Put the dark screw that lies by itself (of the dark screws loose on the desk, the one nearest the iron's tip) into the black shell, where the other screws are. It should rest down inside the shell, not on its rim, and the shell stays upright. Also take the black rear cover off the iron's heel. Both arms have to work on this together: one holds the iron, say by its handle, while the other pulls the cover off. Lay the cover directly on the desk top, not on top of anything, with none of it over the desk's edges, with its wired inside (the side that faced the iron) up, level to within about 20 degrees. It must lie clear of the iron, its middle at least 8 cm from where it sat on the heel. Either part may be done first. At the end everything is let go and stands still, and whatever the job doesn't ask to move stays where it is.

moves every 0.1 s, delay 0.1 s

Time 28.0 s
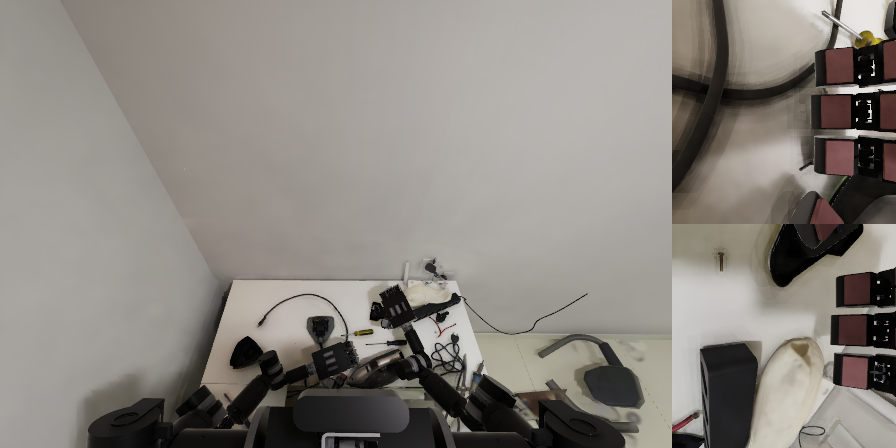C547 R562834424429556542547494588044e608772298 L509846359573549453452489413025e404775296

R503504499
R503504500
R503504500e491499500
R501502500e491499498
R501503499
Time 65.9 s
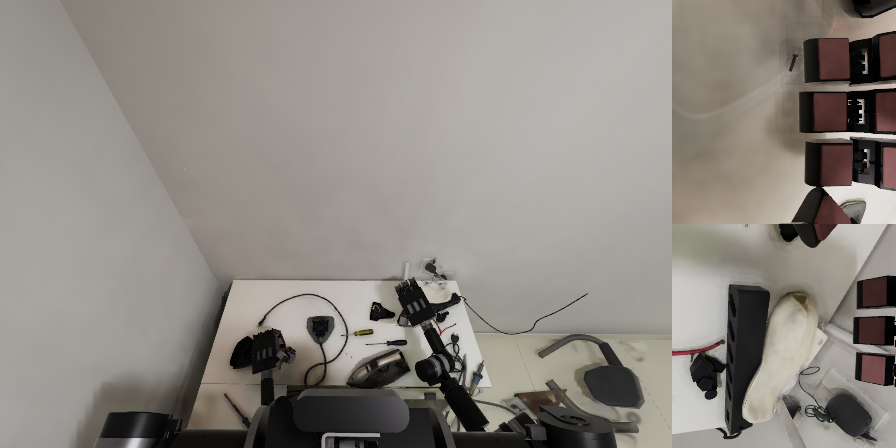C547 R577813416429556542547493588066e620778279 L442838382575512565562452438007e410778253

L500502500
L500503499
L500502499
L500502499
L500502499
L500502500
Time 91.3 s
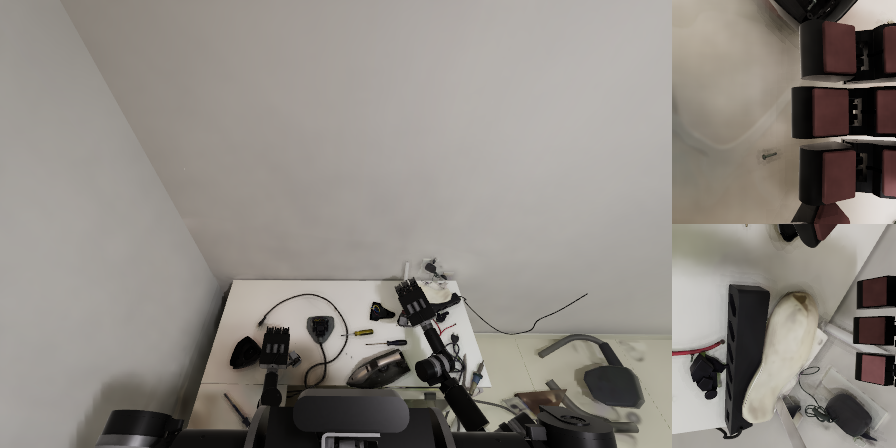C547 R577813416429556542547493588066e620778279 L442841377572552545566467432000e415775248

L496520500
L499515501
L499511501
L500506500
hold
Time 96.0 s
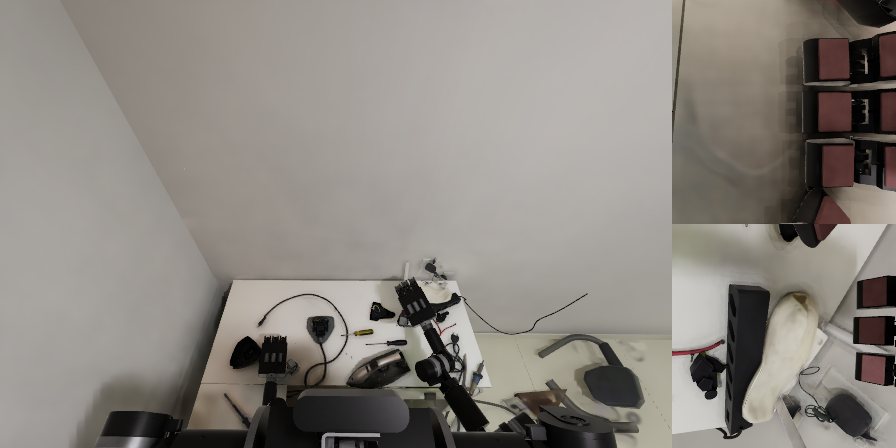C547 R577813416429556542547493588066e620778279 L440851372570553548569467435007e408777250

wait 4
L499500499
L498501499
L498501499
L499500498
L499500498
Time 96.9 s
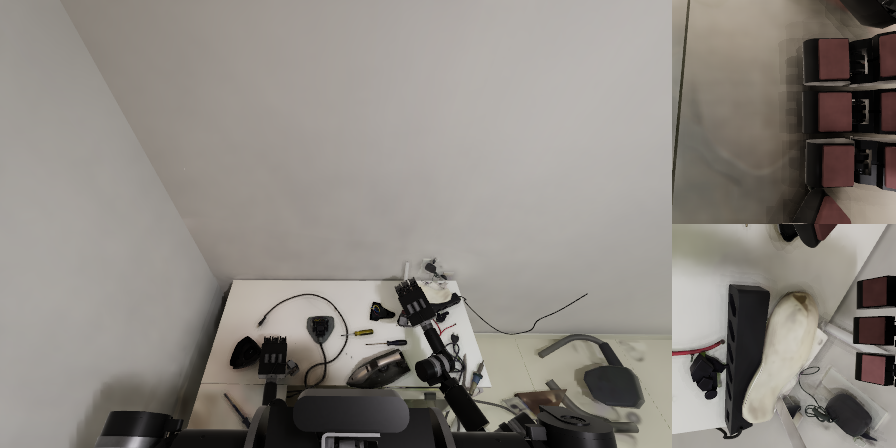C547 R577813416429556542547493588066e620778279 L440851372570553548569467435007e408777249

L499500498
hold
hold
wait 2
L501501500
L502501500
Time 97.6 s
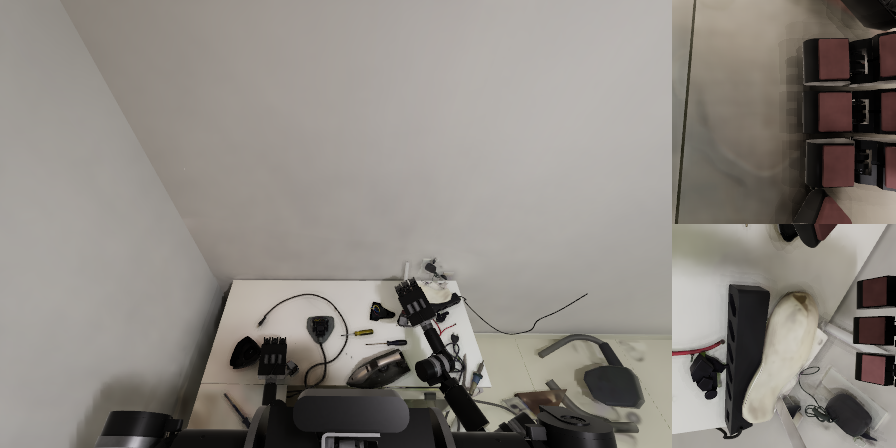C547 R577813416429556542547493588066e620778279 L439851371570553548569467435006e408777249

hold
L502500500
L502500500
L502498500
L501497500
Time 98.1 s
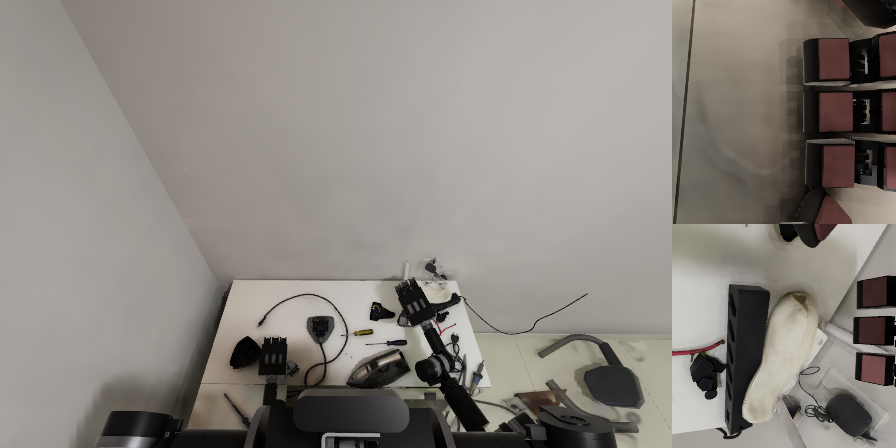C547 R577813416429556542547493588066e620778279 L440851371570553548569468435007e408777249

L500497500
L500496500
L501497500
hold
hold
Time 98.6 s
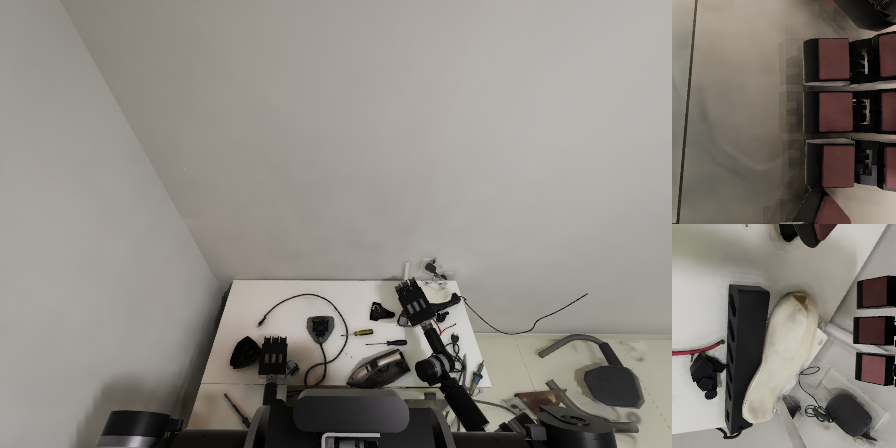C547 R577813416429556542547493588066e620778279 L440850371570552548569467435007e408777248

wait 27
L500500500501499499500
L500499500
L501498500503500498500
L501497500504499496500
L500497501505499496500
L501495501506499494500
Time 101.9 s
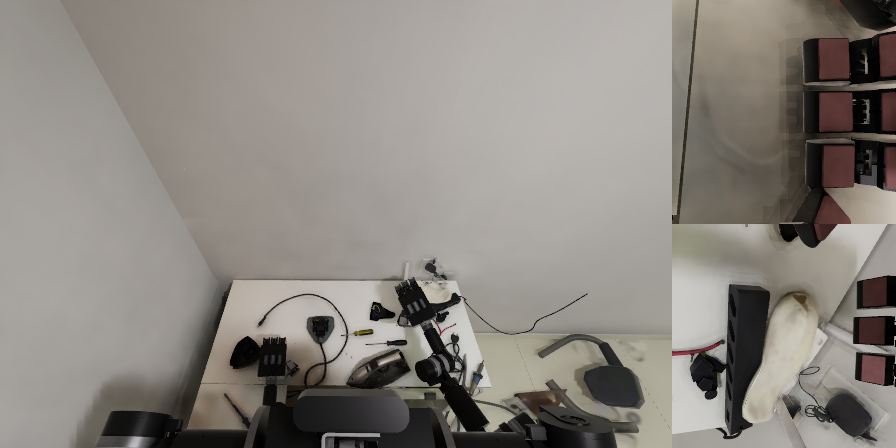C547 R577813416429556542547493588066e620778279 L441848371573544552567467434007e405778249

L501496500506500495500
L501496500505500496500
L501497500504500496500
L501497500503500497500
hold
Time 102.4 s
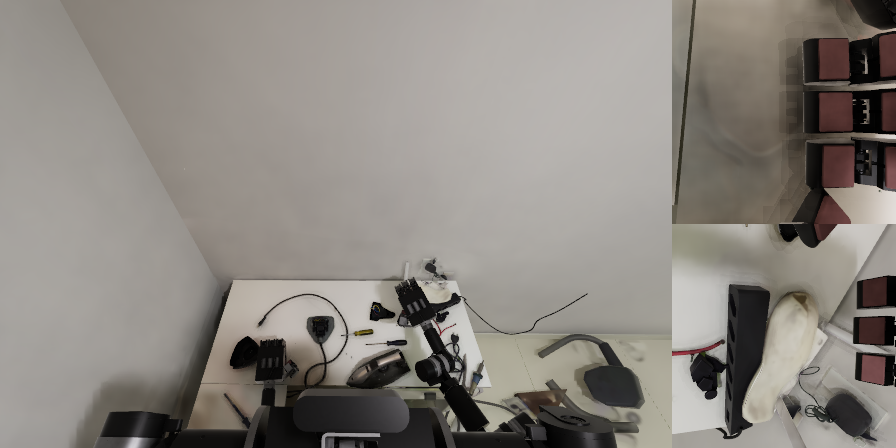C547 R577813416429556542547493588066e620778279 L442846371576536555565467432007e401779250

hold
hold
hold
hold
hold
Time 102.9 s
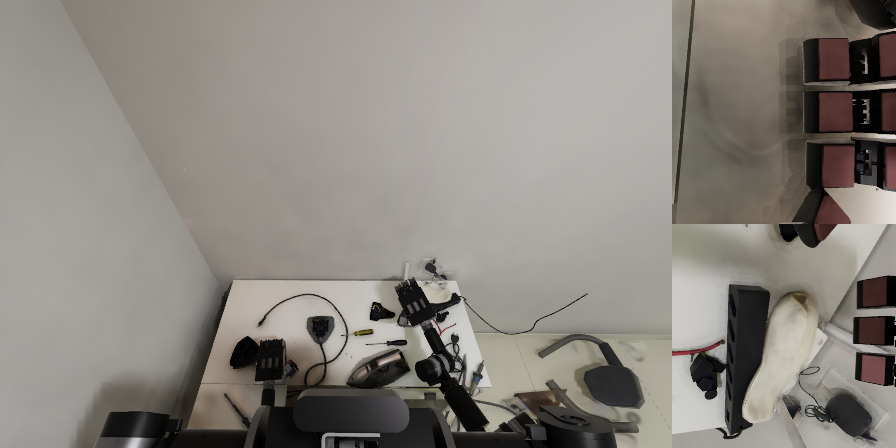C547 R577813416429556542547493588066e620778279 L442846371576535555565467432007e401779250

L500499500
L500497500
L499495500
L499494500
L500492500
L500490500
L500488500
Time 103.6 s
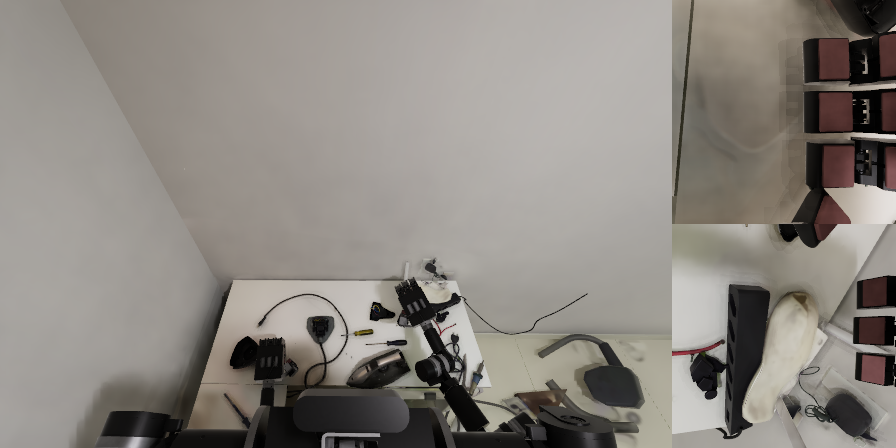C547 R577813416429556542547493588066e620778279 L441842371576535555565467432007e401778247

L499487500
L496488500
L493489501
L489493502
L487496503
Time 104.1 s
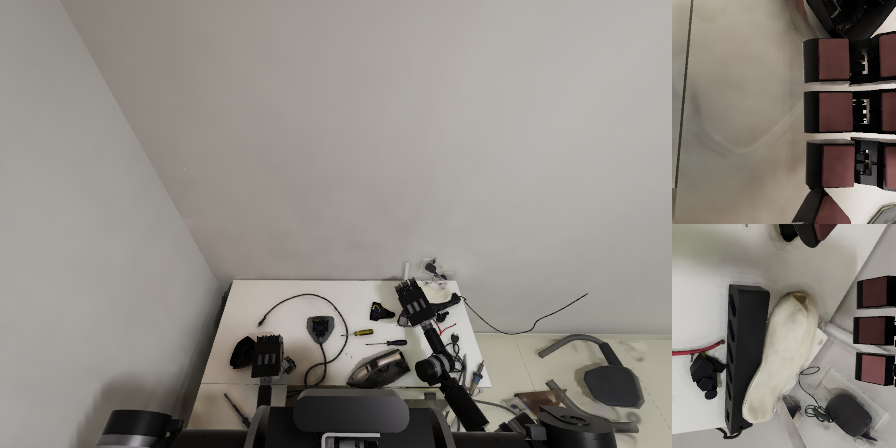C547 R577813416429556542547493588066e620778279 L439836372576535555565467432007e400778244

L491498502
L491499502
L488500503
L489500503e487501502
L489500502500501500500e487501502
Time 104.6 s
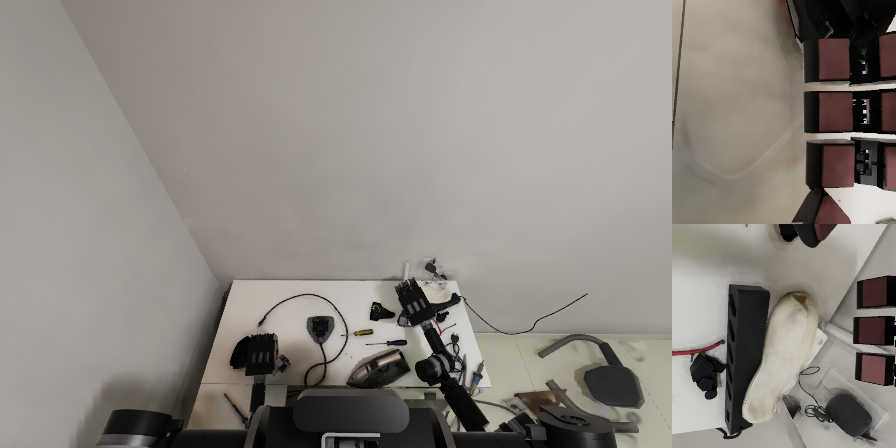C547 R577813416429556542547493588066e620778279 L433836374576535555565467432007e397778244

L487499503
L486500503
L487500503
L487500503
L486499504
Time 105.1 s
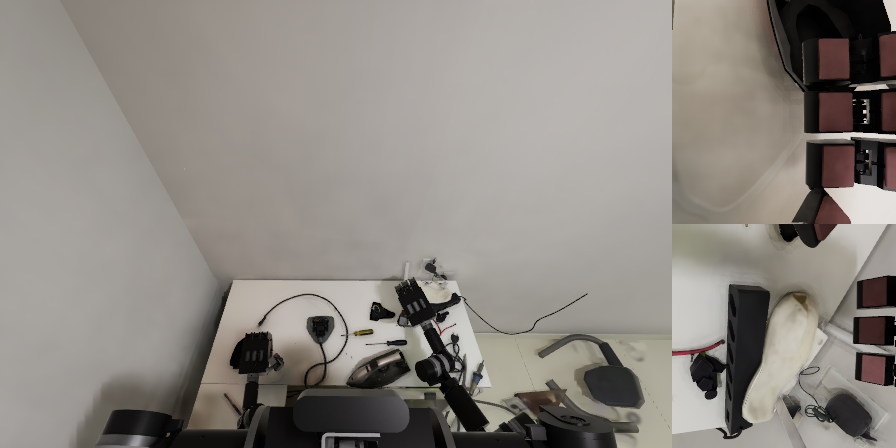C547 R577813416429556542547493588066e620778279 L426836375576535554564467431007e391778245

L492499502
L492500502
L488500503
L486500504500501500500
L492500502
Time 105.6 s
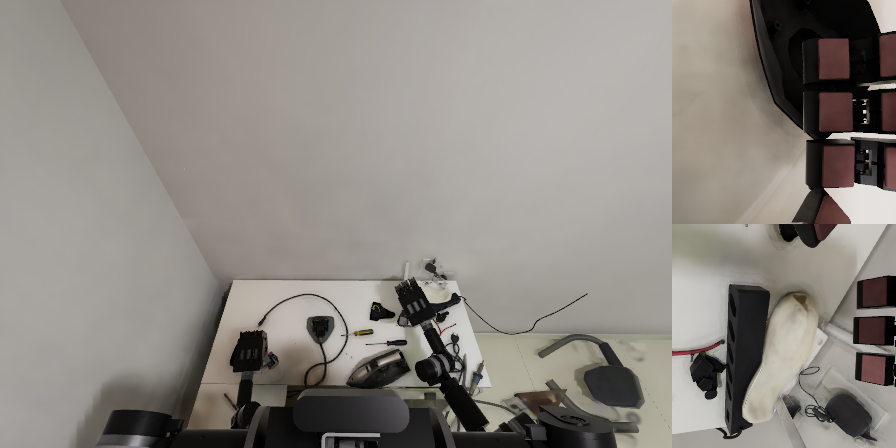C547 R577813416429556542547493588066e620778279 L421836377577535554564466431007e387778246

L491499502
L488499503
L486500503
L492500502
L492500502
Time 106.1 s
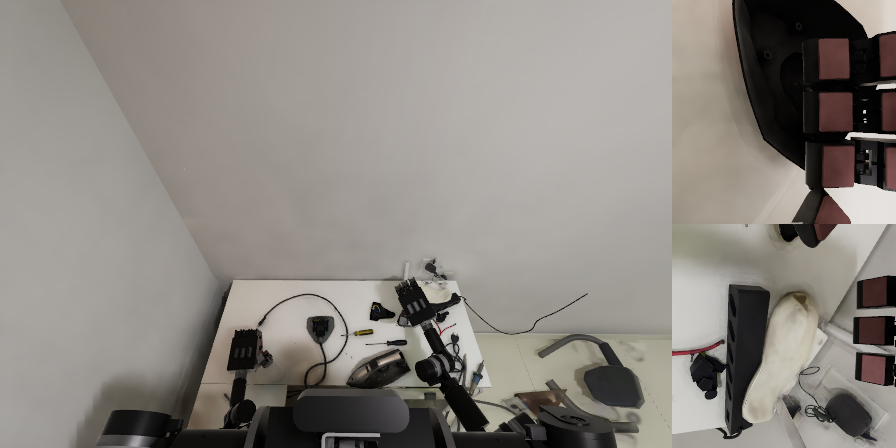C547 R577813416429556542547493588066e620778279 L416836378577535554564467431007e383778246

L488500503
L486500504
L492499502
L492499502e489499503
L489500503e486499504
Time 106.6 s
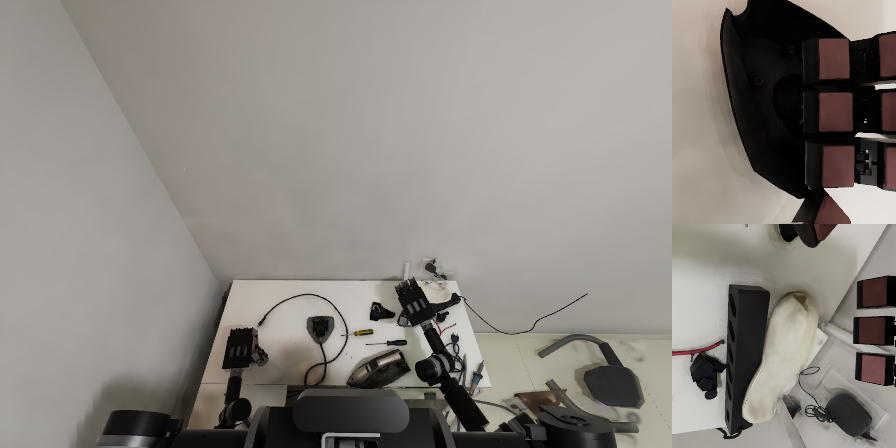C547 R577813416429556542547493588066e620778279 L410836380577535554564466431007e379777248

L489500503501501500500
L492500502
L492500502
L492500502
L493500502
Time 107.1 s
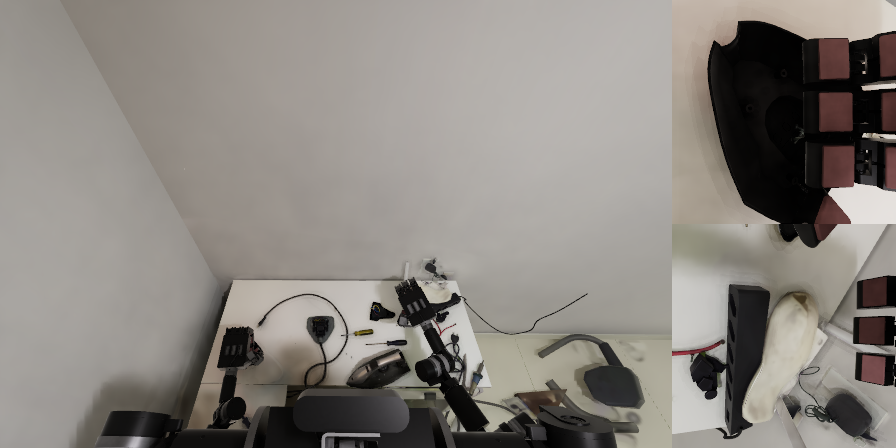C547 R577813416429556542547493588066e620778279 L405836381577534553563467430007e374777249

L493499502
L495499501
L495500501
L495500501
L495500501
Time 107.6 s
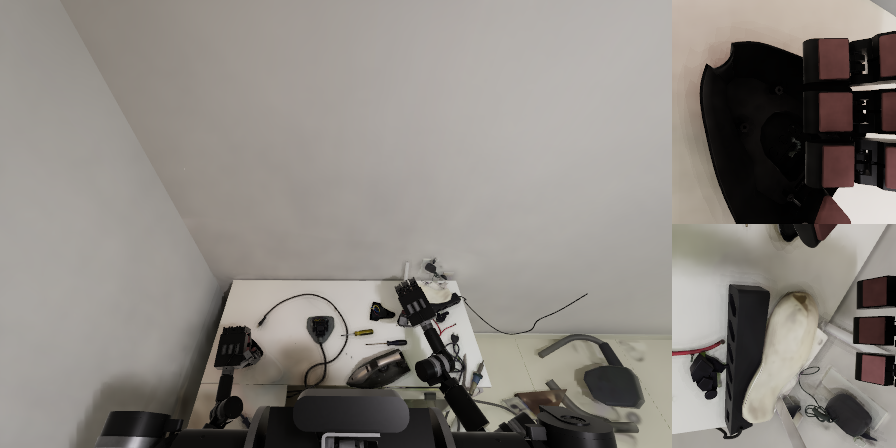C547 R577813416429556542547493588066e620778279 L402836382577535553563467430007e372777250

L496500501
L496500501
L497500501
L498500501
L498500501
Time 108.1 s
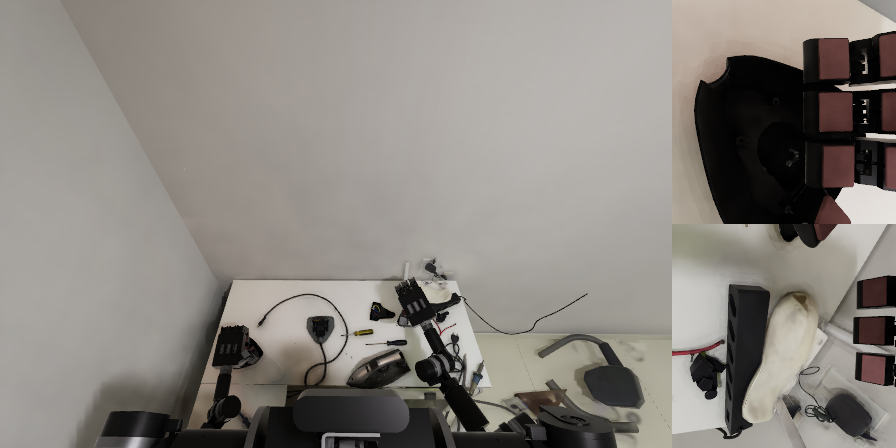C547 R577813416429556542547493588066e620778279 L401836382577535553563467430007e371776250

L497500501
L497500500
L498499500
L498499501
L498500501
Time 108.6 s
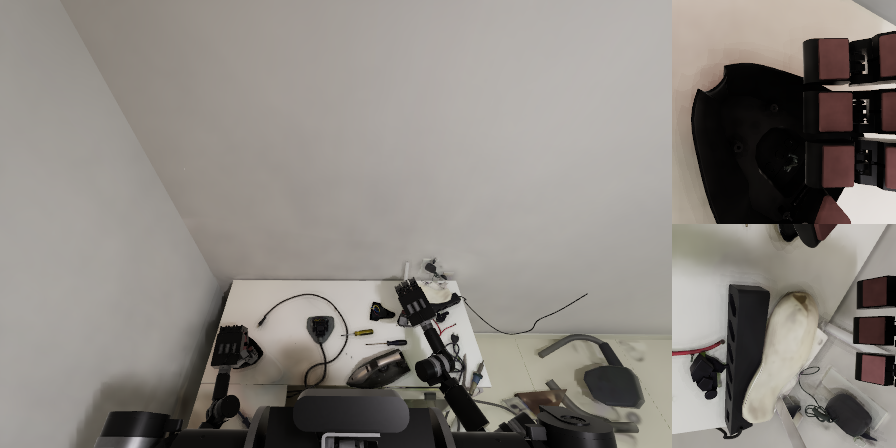C547 R577813416429556542547493588066e620778279 L399836383577535553563467430007e370776251

L498500500
L498500500
L498500501
L498500501500501500500
L498500500
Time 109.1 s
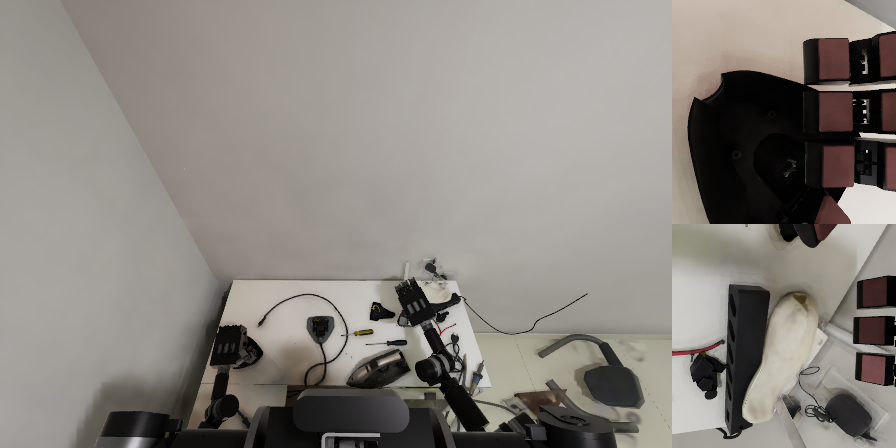C547 R577813416429556542547493588066e620778279 L398836383578534553563467429007e369776251

L497500500
hold
hold
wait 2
L500501500499501502500
L500503500498501505500
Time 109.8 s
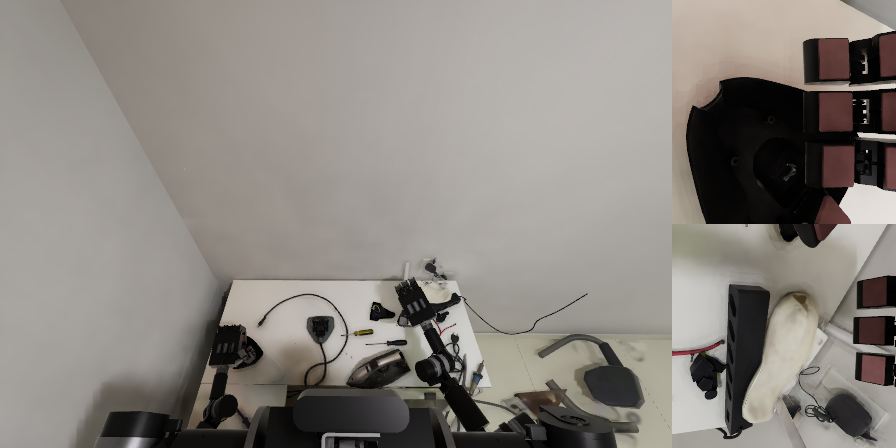C547 R577813416429556542547493588066e620778279 L397836383577536552563468429007e369776251

L500503500497500506500
L501503500497500506500
L501503500498500505500
L500503500498501505500
L500502500498501505500
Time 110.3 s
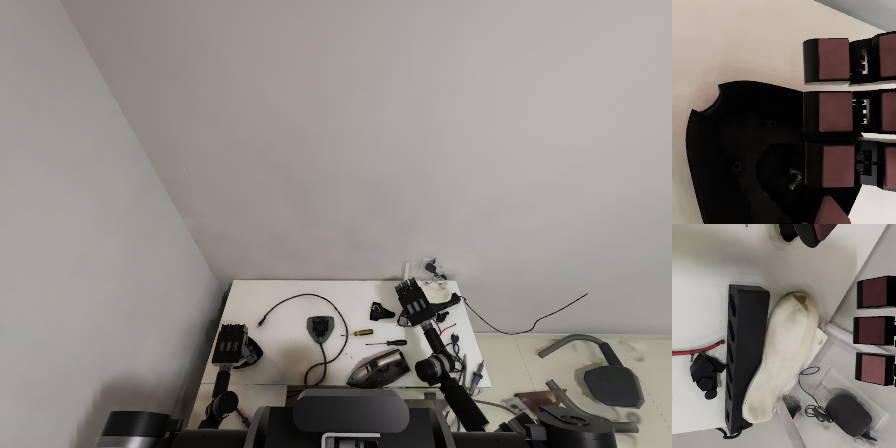C547 R577813416429556542547493588066e620778279 L397838383573546550566471430007e374777250

L500502500498500505500
L501502500498500505500
L501502500498500505500
L500502500498501504500
L500502500498501505500
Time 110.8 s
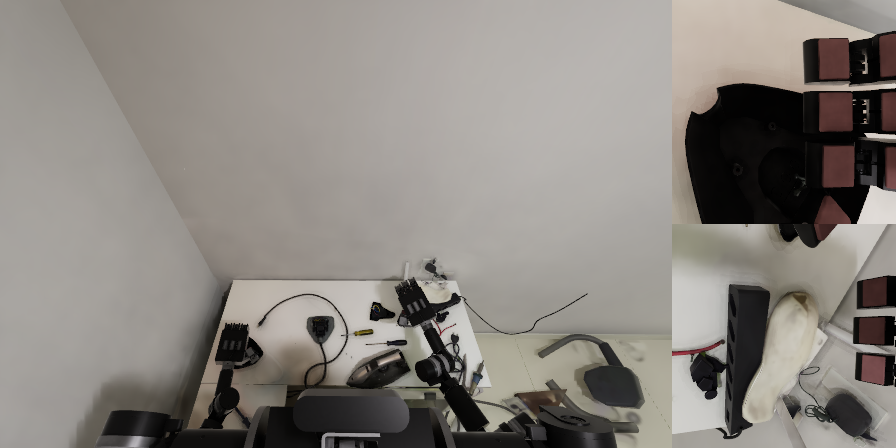C547 R577813416429556542547493588066e620778279 L397839383569554548568475431007e380778249

L500502500498500507500
L501503499498500506500
L501503499498501505500
L500502500497502507500
L500501500497502508500
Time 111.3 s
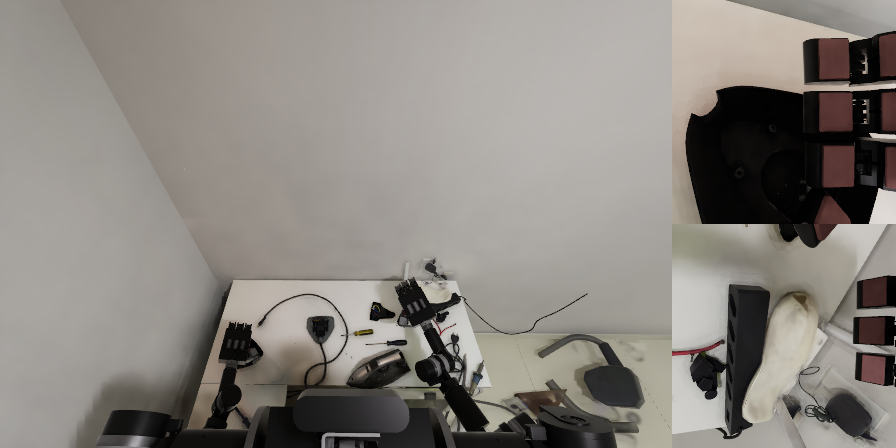C547 R577813416429556542547493588066e620778279 L397840383562565544569481430007e387778249

L501501500499501504500
hold
hold
hold
hold
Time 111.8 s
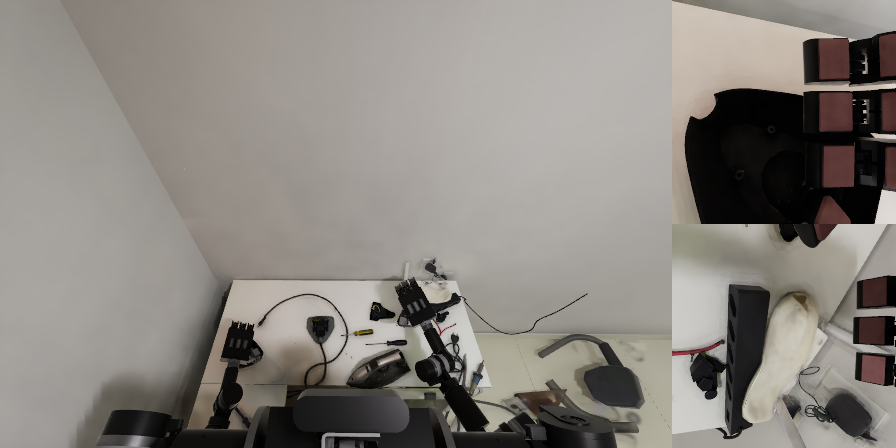C547 R577813416429556542547493588066e620778279 L397841383560567543569483430007e390778249

hold
hold
L500500500500500500507
L500500500500500500507
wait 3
L500500500500500500506
L500500500500500500506
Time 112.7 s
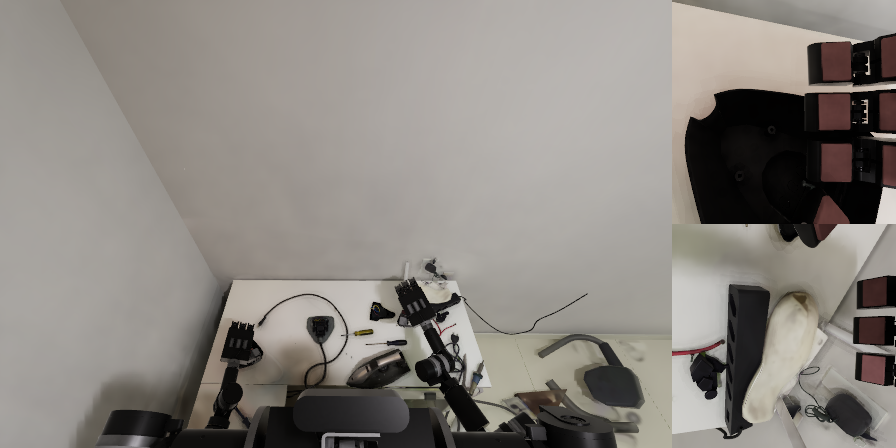C547 R577813416429556542547493588066e620778279 L397841383560567543569483430018e391778249

hold
hold
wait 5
L500495500
L500491500
L501489501
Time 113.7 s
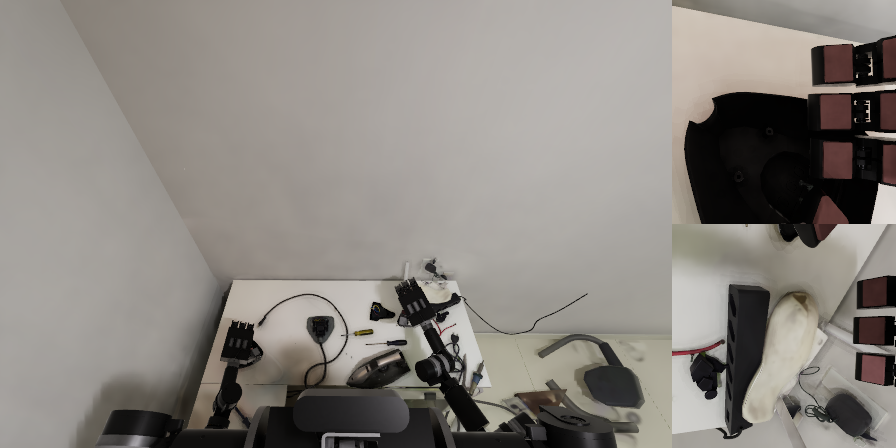C547 R577813416429556542547493588066e620778279 L397839383560567543569483430018e393778249

L501487502
L501487503500499499500
L503490506500499498500
L505492509500500498500
L506492511501500498500
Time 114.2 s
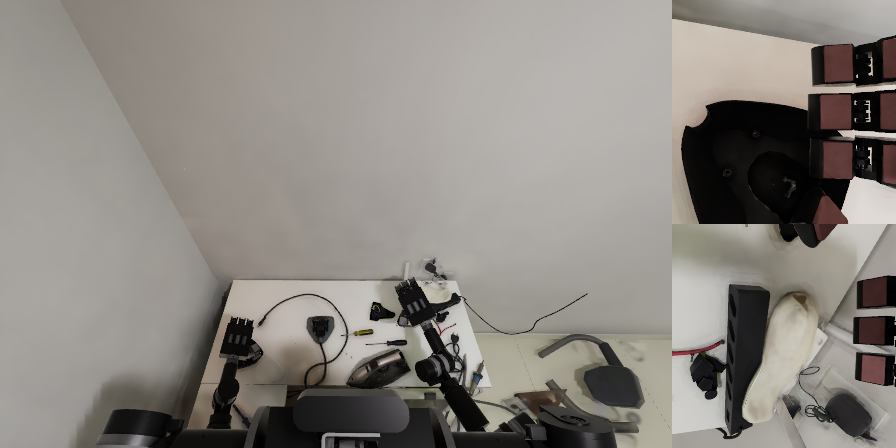C547 R577813416429556542547493588066e620778279 L399833386561566543569482430018e403777250

L506492511
L504494507500500498500
L503495506
L503496507501499499500
L504496507
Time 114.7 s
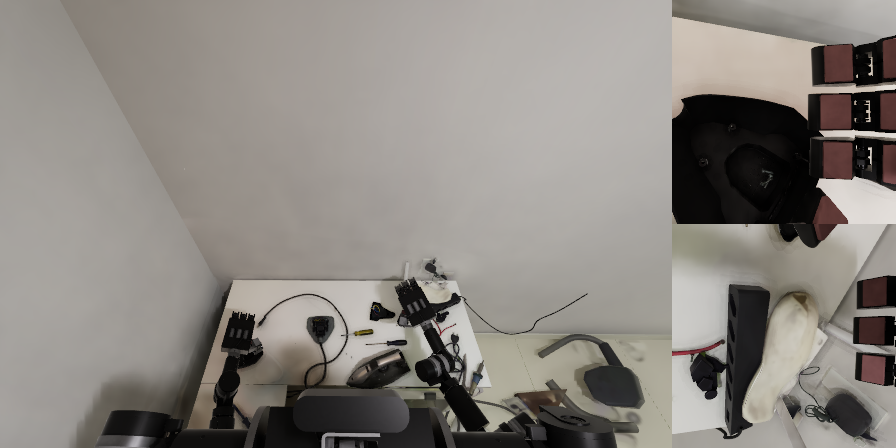C547 R577813416429556542547493588066e620778279 L401830390563564545569481430018e408777254

L504496506500500499500
L503496506
L502497505
L502498503501500499500
L502498503
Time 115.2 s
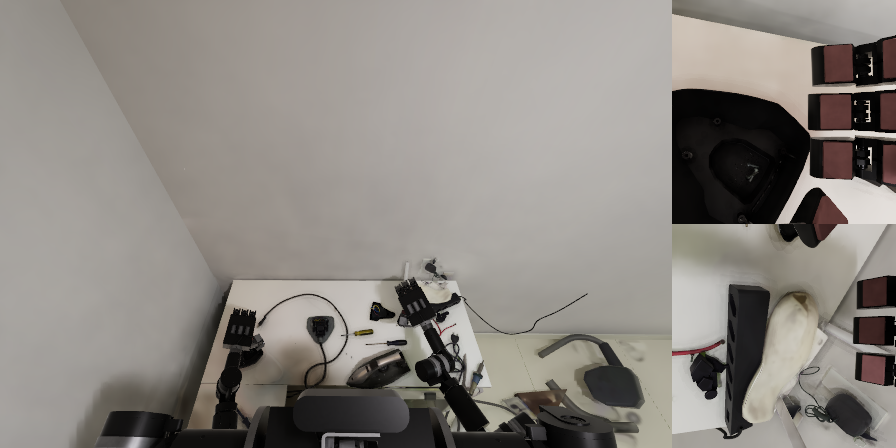C547 R577813416429556542547493588066e620778279 L403828393564563545569480430018e411776256

L502498503
L502498504
L501498503500500499500
L501498503
L501498503
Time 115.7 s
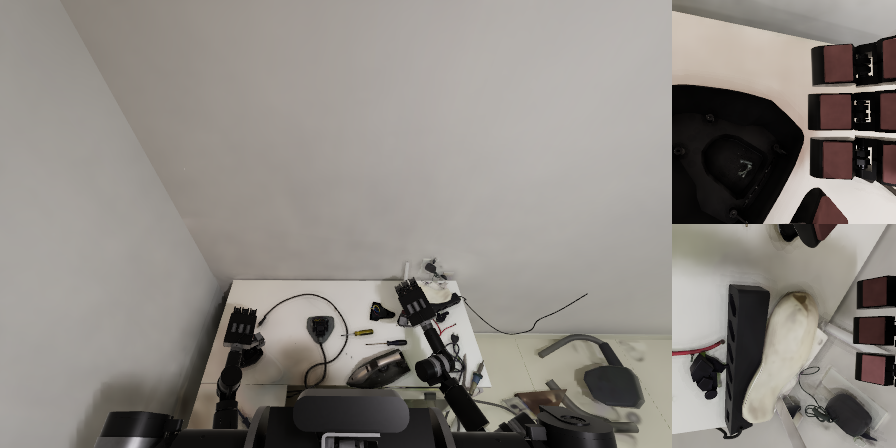C547 R577813416429556542547493588066e620778279 L403827394564562545569480430018e412776257

L502498502
L501499502
L501499502
L501499502500500499500
L501499502
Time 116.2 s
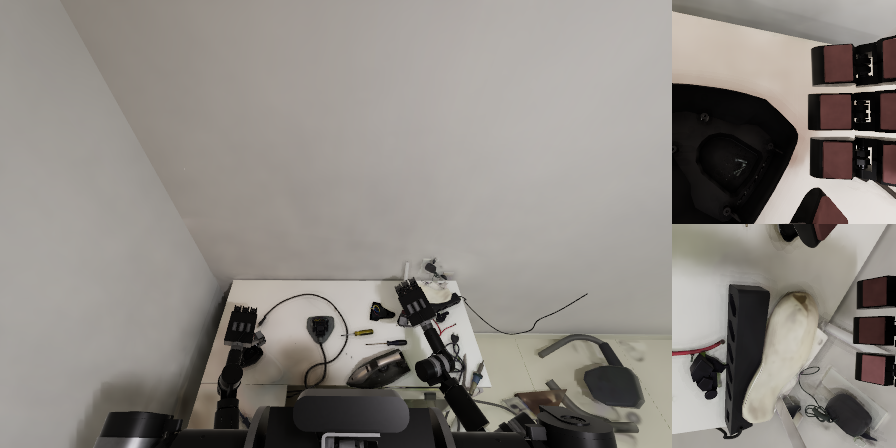C547 R577813416429556542547493588066e620778279 L404827395565562545568479430018e413776259

L501499502
L501499502
L501498502
L501498502
L501499502500500499500
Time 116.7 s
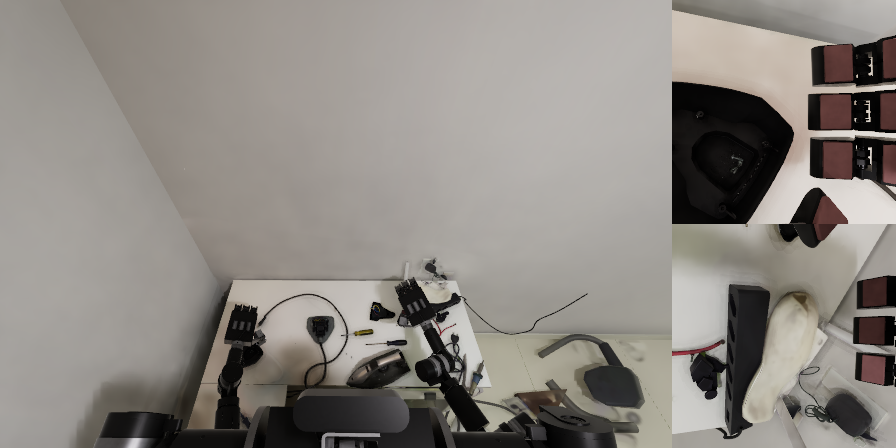C547 R577813416429556542547493588066e620778279 L405826396565562545568479430018e414776260

L501499501
hold
hold
hold
hold
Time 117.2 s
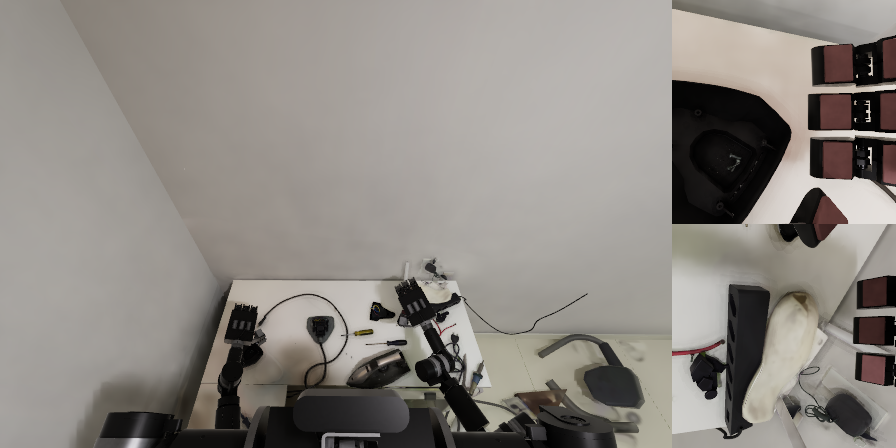C547 R577813416429556542547493588066e620778279 L405826397565561545568478430018e415776260

hold
hold
hold
hold
hold
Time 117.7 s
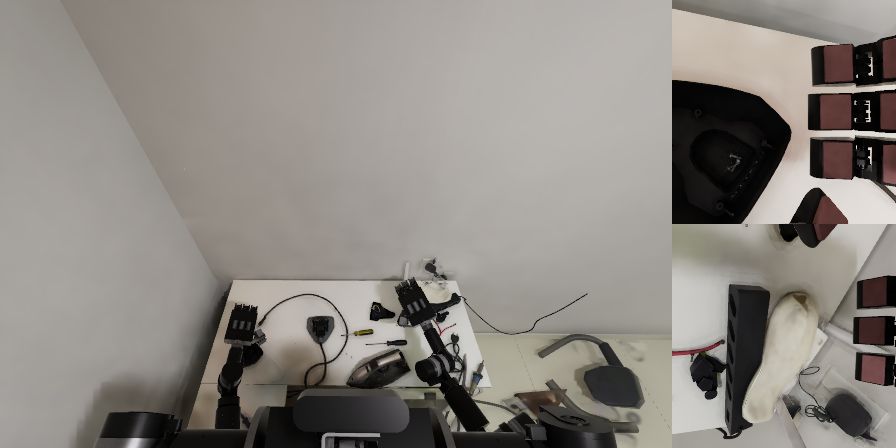C547 R577813416429556542547493588066e620778279 L405826397565561545568478430018e415776260

hold
hold
hold
hold
hold
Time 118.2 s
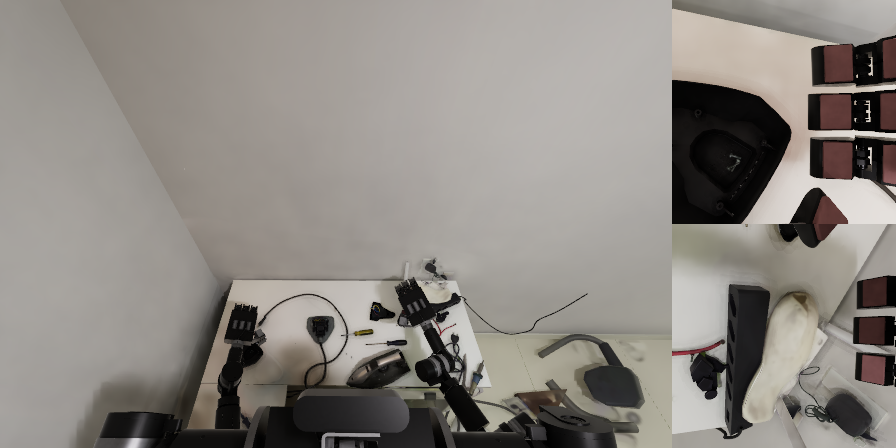C547 R577813416429556542547493588066e620778279 L405826397565561545568478430018e415776260

done
